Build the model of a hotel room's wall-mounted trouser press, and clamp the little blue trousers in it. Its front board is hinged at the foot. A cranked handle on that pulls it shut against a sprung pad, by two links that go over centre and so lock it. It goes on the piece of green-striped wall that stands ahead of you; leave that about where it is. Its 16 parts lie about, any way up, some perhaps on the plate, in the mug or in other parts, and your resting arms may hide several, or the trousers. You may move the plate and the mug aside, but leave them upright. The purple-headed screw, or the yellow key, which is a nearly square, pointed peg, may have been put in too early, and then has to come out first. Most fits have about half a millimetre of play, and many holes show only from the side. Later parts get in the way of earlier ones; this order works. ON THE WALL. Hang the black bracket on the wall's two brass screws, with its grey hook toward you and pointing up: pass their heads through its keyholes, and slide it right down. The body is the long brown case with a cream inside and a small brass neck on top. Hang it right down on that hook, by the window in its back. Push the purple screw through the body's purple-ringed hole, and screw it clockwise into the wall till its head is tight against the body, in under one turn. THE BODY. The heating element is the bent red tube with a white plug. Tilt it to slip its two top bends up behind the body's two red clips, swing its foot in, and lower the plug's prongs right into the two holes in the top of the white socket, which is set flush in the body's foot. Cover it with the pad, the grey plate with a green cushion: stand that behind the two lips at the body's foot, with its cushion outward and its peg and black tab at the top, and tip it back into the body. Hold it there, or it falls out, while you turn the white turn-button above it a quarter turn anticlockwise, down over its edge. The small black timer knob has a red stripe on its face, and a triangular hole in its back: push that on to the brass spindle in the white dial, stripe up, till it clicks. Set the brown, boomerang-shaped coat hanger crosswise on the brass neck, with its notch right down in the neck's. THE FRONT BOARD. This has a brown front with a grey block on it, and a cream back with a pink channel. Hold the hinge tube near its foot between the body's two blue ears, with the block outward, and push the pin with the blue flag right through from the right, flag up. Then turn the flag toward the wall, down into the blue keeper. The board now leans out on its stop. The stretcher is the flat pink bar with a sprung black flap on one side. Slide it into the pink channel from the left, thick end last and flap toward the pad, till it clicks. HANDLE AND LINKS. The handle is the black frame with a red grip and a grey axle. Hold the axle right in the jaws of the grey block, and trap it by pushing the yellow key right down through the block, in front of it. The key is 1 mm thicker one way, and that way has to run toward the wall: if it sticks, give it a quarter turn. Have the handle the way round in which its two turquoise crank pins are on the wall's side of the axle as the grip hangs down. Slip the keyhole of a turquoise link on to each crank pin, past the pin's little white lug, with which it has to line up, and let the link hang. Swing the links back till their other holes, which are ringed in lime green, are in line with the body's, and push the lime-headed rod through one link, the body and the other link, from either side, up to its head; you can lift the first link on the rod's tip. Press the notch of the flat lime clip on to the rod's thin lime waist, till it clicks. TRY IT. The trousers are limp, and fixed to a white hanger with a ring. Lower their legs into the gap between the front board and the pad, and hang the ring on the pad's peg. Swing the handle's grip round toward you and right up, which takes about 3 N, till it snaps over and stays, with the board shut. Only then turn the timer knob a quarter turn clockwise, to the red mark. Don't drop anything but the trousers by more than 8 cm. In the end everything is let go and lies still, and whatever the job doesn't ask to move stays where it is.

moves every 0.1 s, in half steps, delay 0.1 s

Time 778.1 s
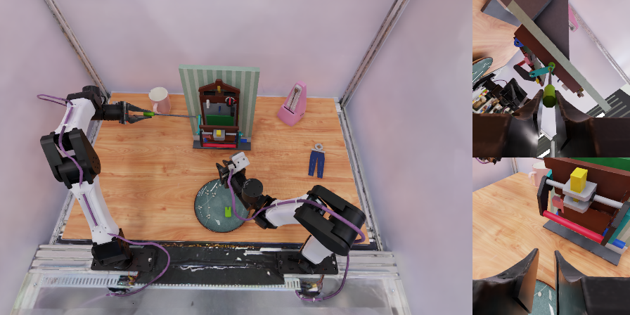C560 R491690356445499583583500555019 L425679401587539532505430571015

L498494500
L498496500
L498496500
hold
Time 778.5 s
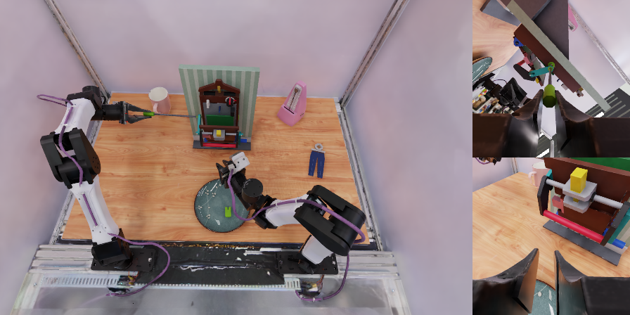C560 R491690356445499583583500555019 L425679401587538532505430571015

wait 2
L500496500502498502490
L500496500502496504490
L500496500502494504490
L502496498502494506490
L502490498505494510490
L502480498507494512490
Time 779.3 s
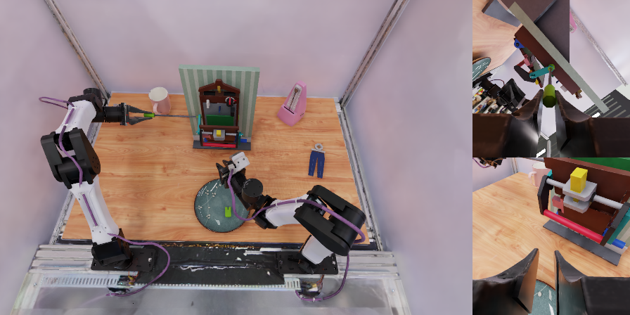C560 R491690356445499583583500555019 L425681401587538533502431573015

L502478498507494512490
L504482498507496512490
L504486498505496510490
L504490496503498510490
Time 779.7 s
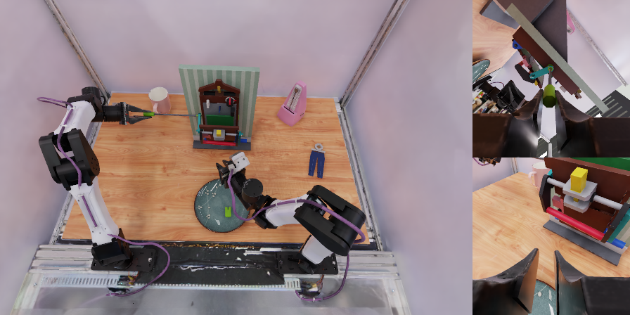C560 R491690356445499583583500555019 L425680401586538535502430571015

L504490496502498508490
L504490498502500506490
L504496498
L504502500
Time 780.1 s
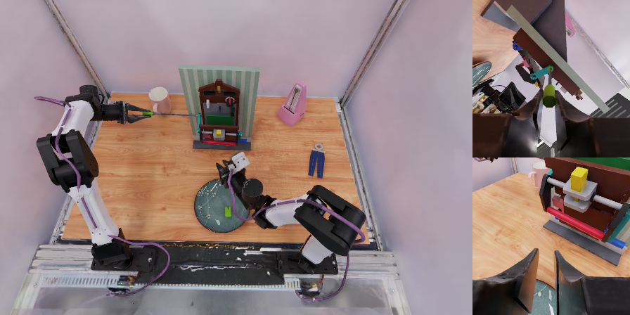C560 R491690356445499583583500555019 L425678401584541537504429570015

L504504500
L504502500
hold
L504502500
L506504502
L508504502
L510502501
L512502501
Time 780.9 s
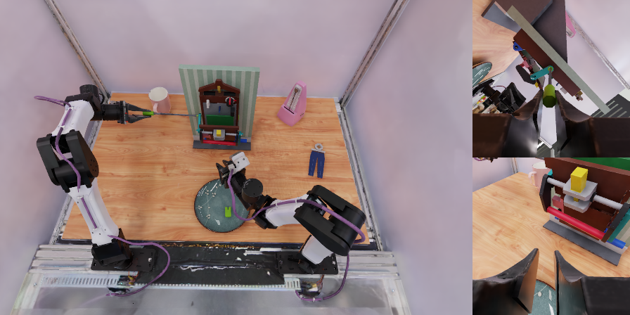C560 R491690356445499583583500555019 L425679401583542537504429571015

L512502501500502500490
L514500501
L516500503
L518500503502504500490
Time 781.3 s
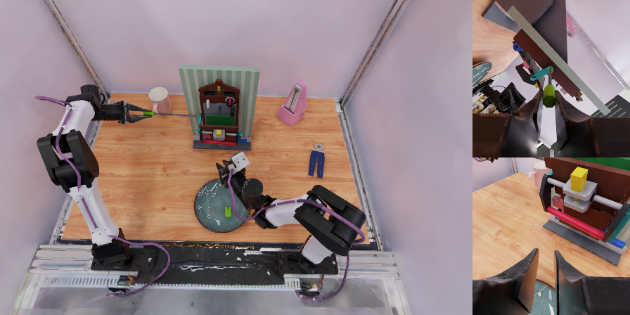C560 R491690356445499583583500555019 L426679401583542536504430571015

L520498503
L520498503
L520498503
L514500503
L508500504
L504500502
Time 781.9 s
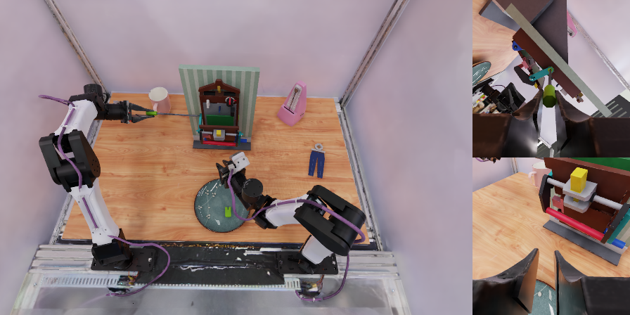C560 R491690356445499583583500555019 L428679401584542535505430571015

L504500502
L504500502
hold
hold
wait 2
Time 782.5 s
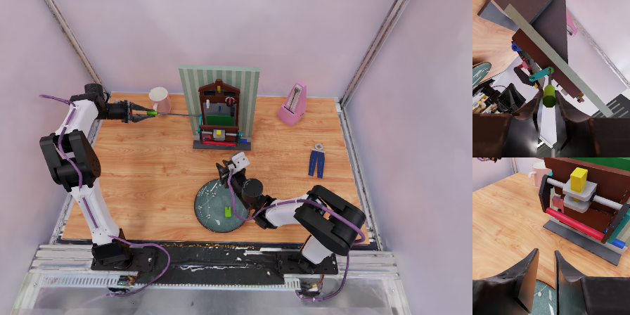C560 R491690356445499583583500555019 L428679401584542535505429570015

L504500500
L510500497
L516500497
L522500497
L524498499
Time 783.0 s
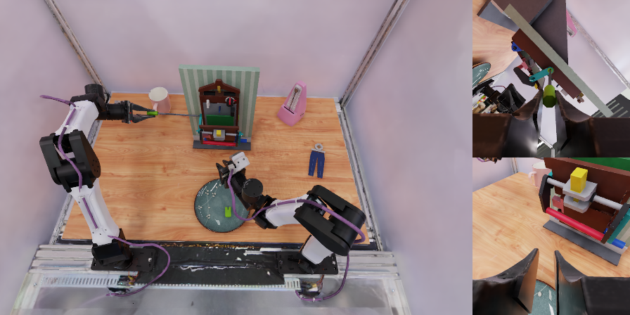C560 R491690356445499583583500555019 L429679401584541536505429570015

L528498498
L524498499
L520496497
L520496495
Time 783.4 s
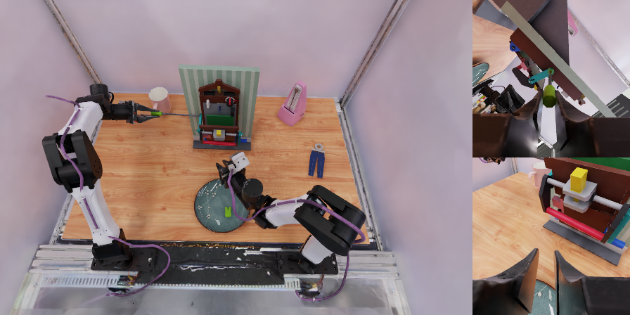C560 R491690356445499583583500555019 L433679401584541535505429571015

L518496495
L518496497
L518496497
L520498497
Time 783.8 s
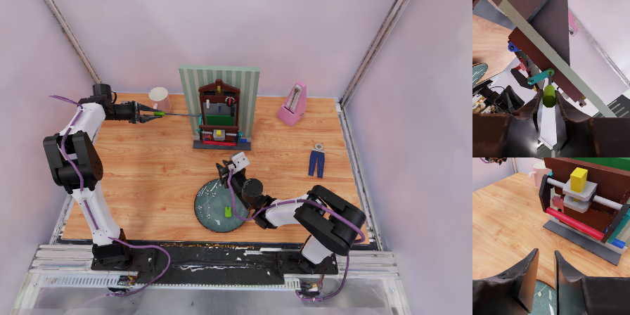C560 R491690356445499583583500555019 L435679401584541535505429570015

L520498495
L518496495
L518496497
L520496497
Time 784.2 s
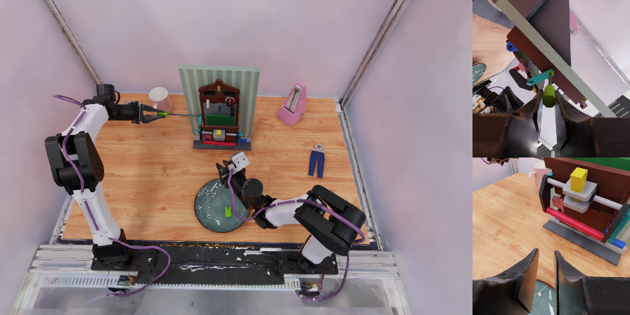C560 R491690356445499583583500555019 L438679401584541535505429571015

L520498497
L520498495
L518498495
L518498497
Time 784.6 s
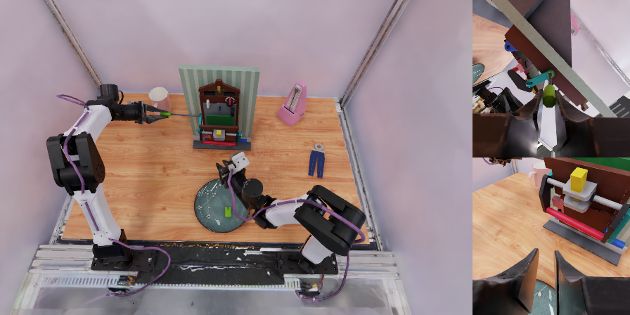C560 R491690356445499583583500555019 L441679401584541535505429571015

L518498497500498500490
L520498497
L520498497
L518496497
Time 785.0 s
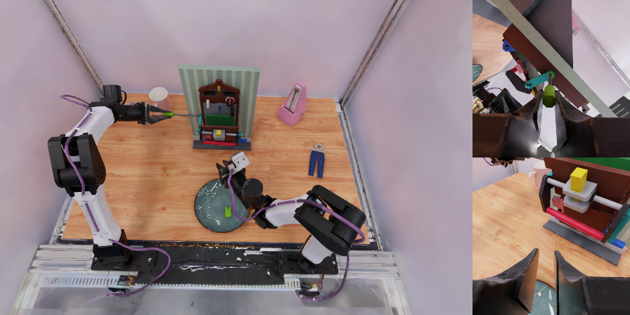C560 R491690356445499583583500555019 L444679400584541535505430571015

L518496497
L518496497
L518496497
L520496497
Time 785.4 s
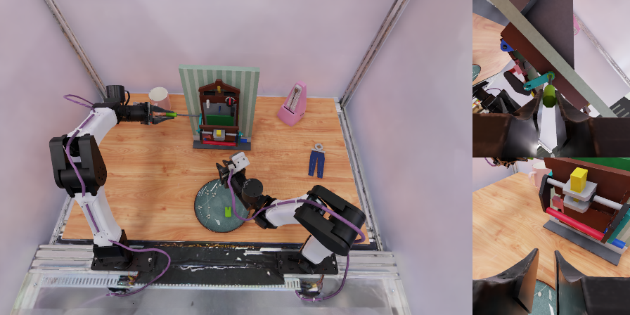C560 R491690356445499583583500555019 L446679400584541535505429571015

L518498497
L518498497
L518498497
L518498497
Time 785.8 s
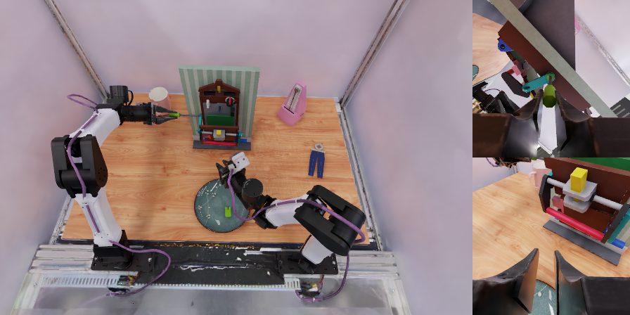C560 R491690356445499583583500555019 L449679400584541535504430571015

L520498497
L518498497
L518498497
L518498497500500500490
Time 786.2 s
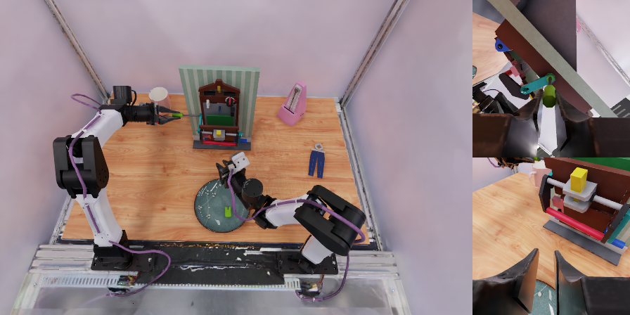C560 R491690356445499583583500555019 L452679400584541535504430571015

L520498497
L520498497
L518498497
L512498495
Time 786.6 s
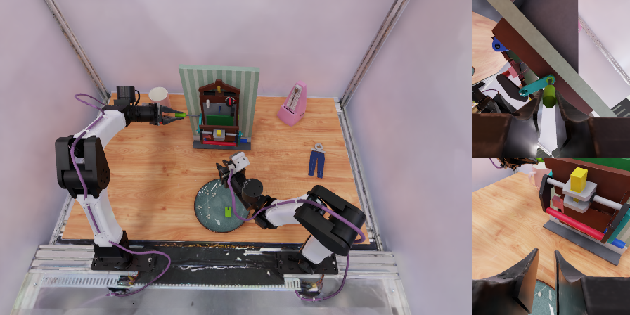C560 R491690356445499583583500555019 L455679400584541535504430571015

L506498496
L502498496
hold
L502498498
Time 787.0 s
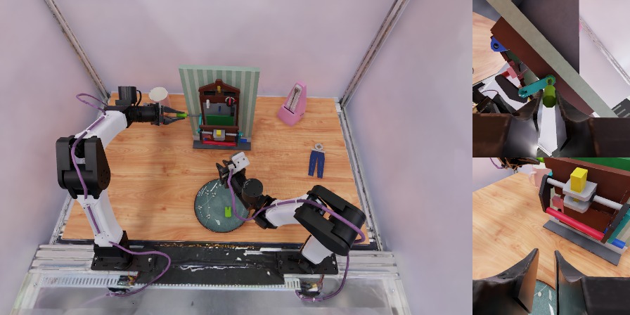C560 R491690356445499583583500555019 L456679400584541535504430571015

hold
hold
hold
hold
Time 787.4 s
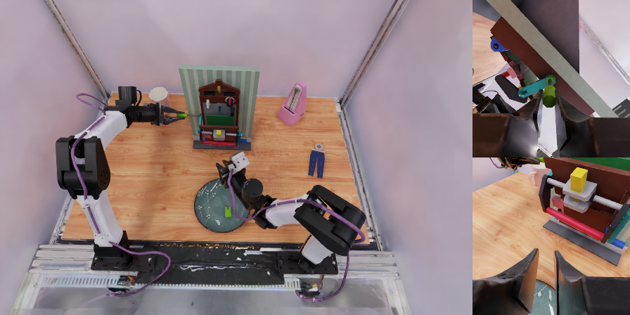C560 R491690356445499583583500555019 L456679400584541536504429571015

L504498498
L508500498
L510498499
L514500499
L514500499
L514500499
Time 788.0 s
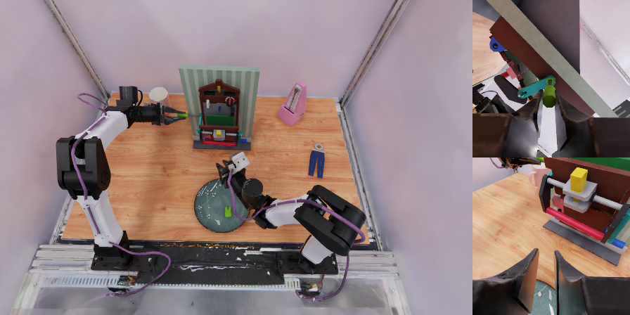C560 R491690356445499583583500555019 L457679400584541536504430571015

L514500499
L512498499
L512500499
L512500499
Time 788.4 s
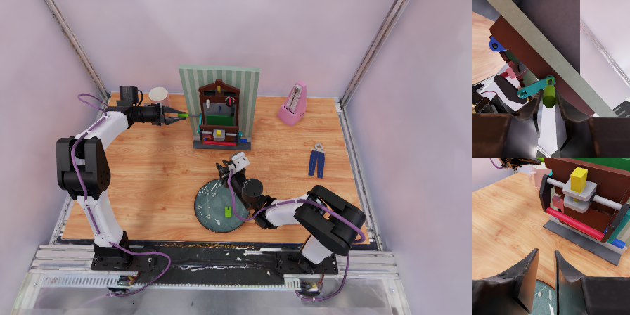C560 R491690356445499583583500555019 L457679400583541536504430571015

L512500499
L512500499
L510500499
L510500501
L516498497
L520496493502506498490
L526496491502508496490
L529494486502510496490
L527494486502510496490
L525494487502510496490
